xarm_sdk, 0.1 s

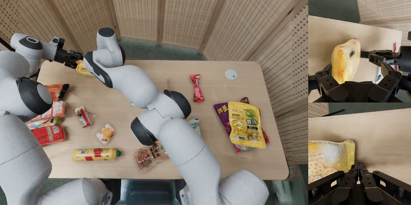R 671 235 21, 1 24 -97, -6 -97 -24, 1. L 684 346 81, -2 -81 -59, -2 -59 81, 85. Camera 107 -33 903, 37 -2 -93, -2 -100 1
right.set_servo_cartesian([671.5, 235.5, 21.2, -166.3, 0.5, -3.4])
right.set_gripper_position(12)
left.set_servo_cartesian([683.6, 346.1, 80.9, 126.3, -0.6, -1.5])
left.set_gripper_position(850)

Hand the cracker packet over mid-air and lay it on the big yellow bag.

right.set_servo_cartesian([673.5, 232.8, 21.2, -166.2, 0.4, -3.4])
right.set_gripper_position(0)
left.set_servo_cartesian([682.4, 349.2, 84.2, 126.0, -0.1, -2.8])
left.set_gripper_position(810)
